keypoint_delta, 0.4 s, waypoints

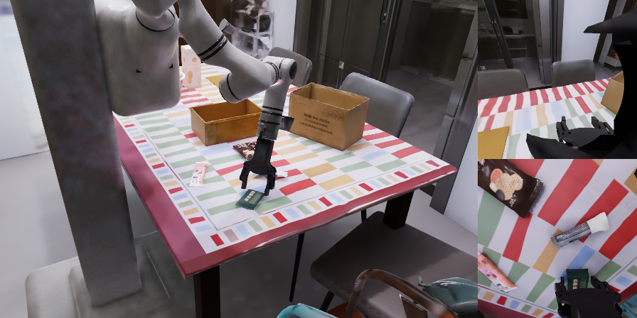R 51 596 891, -19 91 -36, 88 0 -47, 62. L 64 470 1533, 81 57 15, 20 -2 -98, 62. Camera 622, 0 49 87, 100 -1 0

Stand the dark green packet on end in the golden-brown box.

R502508499501501500501501501
